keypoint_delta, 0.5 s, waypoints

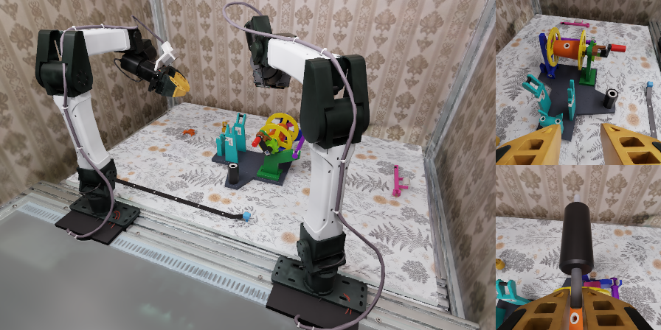R 88 296 842, 29 55 78, 94 -4 -33, 7. L -194 325 857, 89 43 -17, -17 -3 -98, 30. Camera 598, 0 58 82, 100 0 0

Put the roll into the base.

R387518507510485507496488510 L500500500499500496501500504
